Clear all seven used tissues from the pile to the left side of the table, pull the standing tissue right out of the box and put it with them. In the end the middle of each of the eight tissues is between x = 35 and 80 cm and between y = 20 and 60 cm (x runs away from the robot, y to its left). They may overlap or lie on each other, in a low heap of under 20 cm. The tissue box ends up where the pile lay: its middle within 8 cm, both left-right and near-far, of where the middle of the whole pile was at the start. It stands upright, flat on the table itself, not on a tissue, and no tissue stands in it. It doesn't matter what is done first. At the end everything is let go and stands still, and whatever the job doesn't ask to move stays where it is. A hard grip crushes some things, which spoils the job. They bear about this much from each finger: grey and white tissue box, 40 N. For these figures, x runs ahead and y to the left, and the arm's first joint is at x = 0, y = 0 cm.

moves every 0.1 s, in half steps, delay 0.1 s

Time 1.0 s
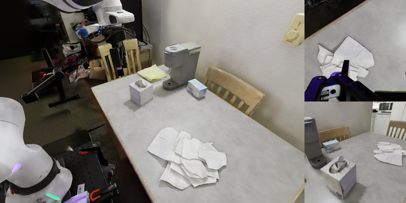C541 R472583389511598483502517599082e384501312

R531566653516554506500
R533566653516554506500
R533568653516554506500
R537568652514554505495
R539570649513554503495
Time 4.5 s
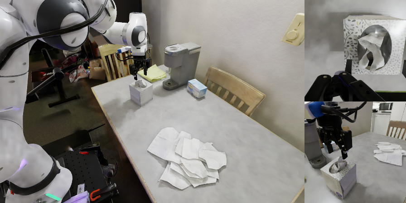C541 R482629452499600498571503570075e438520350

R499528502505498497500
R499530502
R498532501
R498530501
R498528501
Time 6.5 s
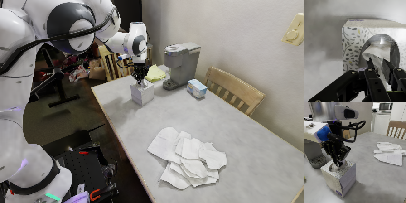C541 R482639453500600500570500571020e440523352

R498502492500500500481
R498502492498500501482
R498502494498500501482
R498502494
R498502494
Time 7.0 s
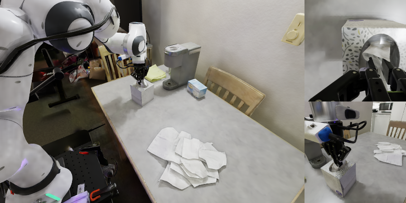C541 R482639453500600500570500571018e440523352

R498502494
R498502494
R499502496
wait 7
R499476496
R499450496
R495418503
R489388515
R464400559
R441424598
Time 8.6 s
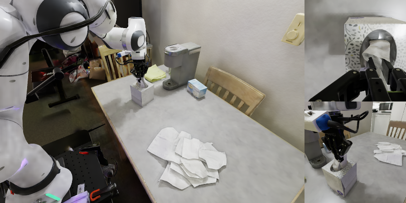C541 R482631451501600498571500570018e438521351

R422458628
R412482647
R416496656
R427502657
R437510657
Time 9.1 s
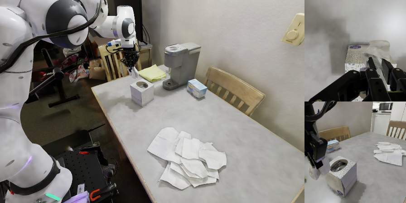C541 R464624472500600499570501572017e433526361

R441518656
R459556630
R475592604
R495626569
R510642547
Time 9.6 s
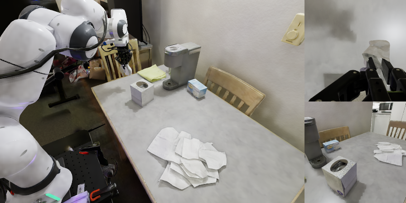C541 R453633489500600498570502572017e431540374

R516632539
R515616535506502498490
R511580536508502498490
R508552537507502496490
R505530536507500496490
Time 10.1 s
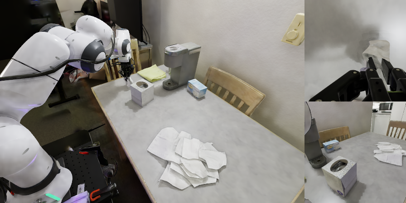C541 R454658490498600497570504571017e433553380

R505518536507500496490
R507508533507500496540
R508502531507500496540
R508498531505500497540
R508496529505500497538
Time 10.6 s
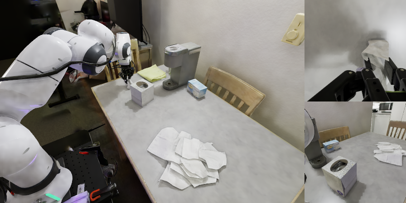C541 R454662490498600497570503571035e433556381

R508496529505500497529
R507496527505500497521
R504496524505500497512
R505498517
R503500512
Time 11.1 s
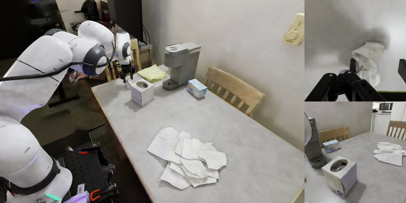C541 R454662493499600499570501571064e432557382

R503500505
hold
hold
hold
hold
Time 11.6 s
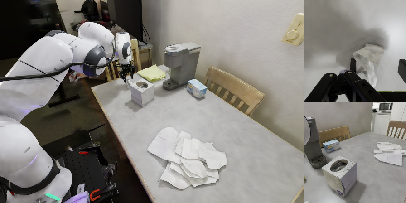C541 R455662494500600500570500571064e432558382

hold
hold
hold
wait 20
R499476502
R499452502
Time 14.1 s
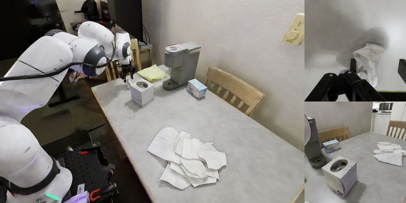C541 R455662494500600500570500571064e432557382

R498412501
R497380497
R500358484
R504350474495500503500
R531380444493500506500
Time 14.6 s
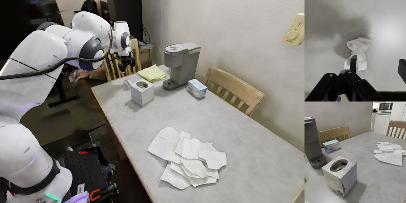C541 R457644496503600502570497571064e432550379

R555414418494500508500
R580460395494498508500
R591492381496496509500
R593506379498496509500
R588510384500496508500
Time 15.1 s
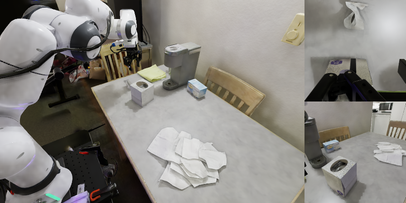C541 R474631479503600500572499570064e436536369

R578508395500496506500
R569502406502494506500
R548498430502494506500
R533496450503494503500
R512496474503496503500
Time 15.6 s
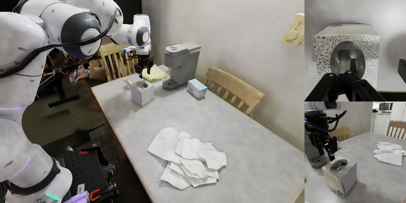C541 R489633463501600498572500570064e441530360

R498496492503496503500
R490494503503496505500
R492494508503496505500
R494494510503496505500
R494494510503496505500
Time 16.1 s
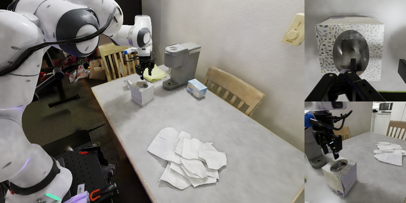C541 R490633459501600498572500570064e441528357

R498496509
R500496506
R500498506
R500498506
R500500506
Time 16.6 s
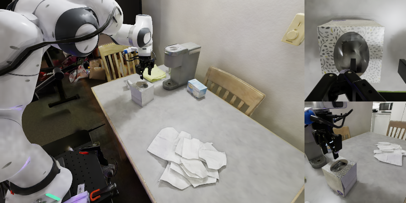C541 R489632460499600500571501571064e441527357

R501500504
hold
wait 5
R502510499
R504518499
R506524498
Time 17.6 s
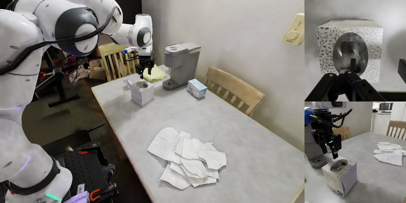C541 R490632460500600500571500571064e440528358

R508528498
R510530499
R511530501
R509522504
R507522504
